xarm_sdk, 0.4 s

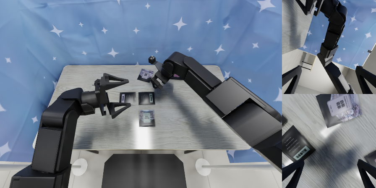R 609 -79 70, 15 18 -97, 76 -65 0, 98. L 428 73 243, 24 -97 -8, 36 1 93, 99. Base. Camera 217 23 610, 50 0 -87, 0 -100 0
right.set_servo_cartesian([608.8, -79.5, 70.3, -179.9, -13.3, 49.5])
right.set_gripper_position(835)
left.set_servo_cartesian([427.6, 73.0, 243.5, 94.9, 20.4, 15.6])
left.set_gripper_position(844)
base.move(0.0, 0.0, 0.0)

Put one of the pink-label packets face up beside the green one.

right.set_servo_cartesian([647.0, -127.7, 72.6, -180.2, -20.3, 26.8])
right.set_gripper_position(850)
left.set_servo_cartesian([427.6, 73.0, 243.3, 95.1, 20.4, 15.7])
left.set_gripper_position(850)
base.move(0.0, -0.1, 0.0)
